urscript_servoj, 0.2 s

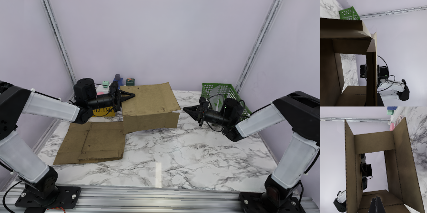R joints 29 101 34 67 -39 88, 324 -103 187, 38 93 -1, 2 -2 -100, 0. L joints -21 89 38 49 46 -83, 337 140 237, 39 -92 -2, -9 -6 99, 2. Camera -207 31 640, 77 -2 -64, 1 -100 5
servoj([0.5013, 1.7686, 0.5938, 1.1616, -0.6831, 1.5443]) # right
rq_move(255) # right
servoj([-0.3610, 1.5575, 0.6628, 0.8576, 0.8080, -1.4524]) # left
rq_move(249) # left

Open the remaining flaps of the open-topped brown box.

servoj([0.5139, 1.8031, 0.6156, 1.1639, -0.6443, 1.5430]) # right
servoj([-0.3481, 1.5581, 0.6728, 0.8591, 0.7974, -1.5904]) # left
rq_move(255) # left
